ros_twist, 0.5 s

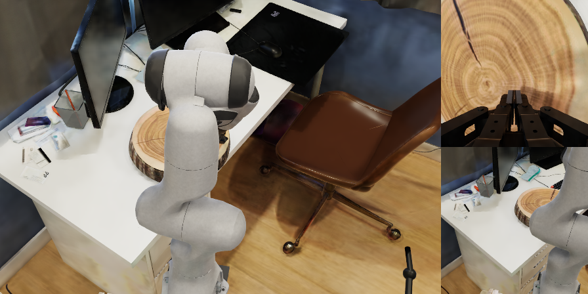R 477 71 113, 20 46 -87, -35 -79 -50, 1. Camera -575 -172 1304, 64 11 -76, 18 -98 0

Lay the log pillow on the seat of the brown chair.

twist: {linear: {x: -0.001, y: -0.005, z: -0.059}, angular: {x: 0.00, y: 0.00, z: 0.00}}
gripper: {position: 0.000}
